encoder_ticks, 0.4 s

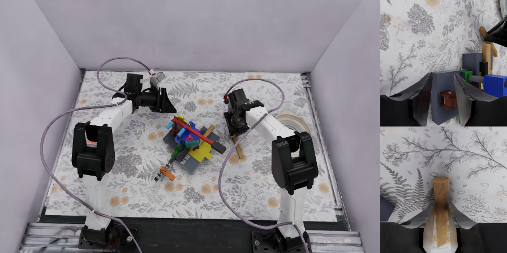R joints 18 126 93 -42 0 3, 421 -165 18, 25 8 -96, 27 -96 -1, 18. L joints -8 131 100 -19 49 -7, 499 104 88, 31 -80 -51, -47 -60 65, 32. Camera -5 10 909, 46 2 -89, 2 -100 0
2252,3478,3104,1569,2048,2079,18,1952,3540,3181,1828,2606,1970,32

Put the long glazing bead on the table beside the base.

2252,3475,3103,1568,2048,2079,33,1952,3540,3181,1828,2606,1970,33
